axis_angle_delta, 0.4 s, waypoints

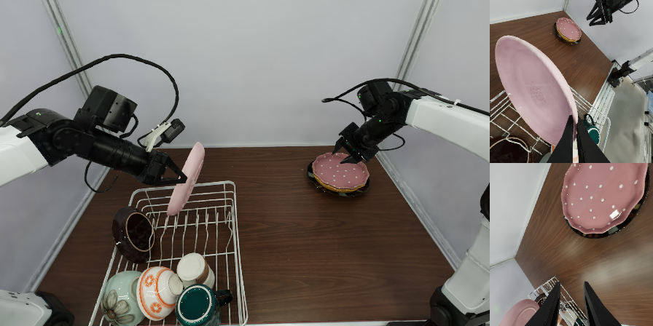R 402 -266 211, 40 31 -86, -59 -63 -50, 30. L 234 149 289, 22 -71 -67, -71 -58 40, 4. Camera -170 11 657, 77 0 -63, -1 -100 -1

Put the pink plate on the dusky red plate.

right position: -3.7 8.5 4.0; rotation: -0.54 0.01 0.84 17.1; gripper: 3.2
left position: 3.0 -7.5 -3.5; rotation: 0.82 -0.56 -0.14 32.1; gripper: 0.0
